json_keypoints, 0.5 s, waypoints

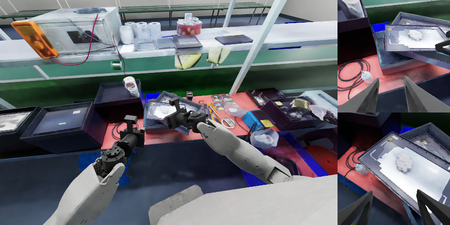R 497 -90 261, 74 26 -62, 25 -96 -10, 69. L 472 81 273, 74 -42 -52, -50 -87 0, 40. Base. Head -18 50. Camera 170 39 733, 59 -21 -78, -36 -93 -1
{"right": {"points": [407.8, -120.6, 334.6, 486.1, -46.7, 265.4, 508.2, -132.3, 256.1]}, "left": {"points": [383.1, 131.8, 335.4, 457.0, 55.1, 272.6, 486.8, 107.3, 272.5]}, "base": [0.0, 0.0, 0.000], "head": [-0.314, 0.865]}

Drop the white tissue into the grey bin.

{"right": {"points": [407.7, -120.6, 334.5, 486.0, -46.9, 265.1, 508.1, -132.2, 256.0]}, "left": {"points": [383.2, 131.8, 335.5, 457.3, 55.2, 272.8, 486.8, 107.1, 272.8]}, "base": [17.1, -18.7, 0.037]}
